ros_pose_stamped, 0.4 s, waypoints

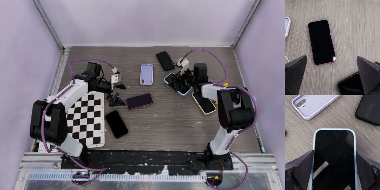R 426 -159 79, 62 64 -46, 71 -70 -2, 75. L 294 109 139, 4 -89 -45, -100 -7 4, 89. Camera -175 -8 956, 50 3 -87, 1 -100 -2
right_pose: {position: {x: 0.4259, y: -0.1588, z: 0.0789}, orientation: {x: -0.790, y: -0.322, z: -0.478, w: 0.209}}
right_gripper: {position: 0.0750}
left_pose: {position: {x: 0.2943, y: 0.1093, z: 0.1390}, orientation: {x: 0.629, y: -0.575, z: 0.372, w: 0.369}}
left_gripper: {position: 0.0894}

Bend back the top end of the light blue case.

right_pose: {position: {x: 0.3873, y: -0.1092, z: 0.1082}, orientation: {x: -0.741, y: -0.413, z: -0.457, w: 0.268}}
right_gripper: {position: 0.0346}
left_pose: {position: {x: 0.2943, y: 0.0774, z: 0.1413}, orientation: {x: 0.602, y: -0.596, z: 0.374, w: 0.378}}
left_gripper: {position: 0.0895}
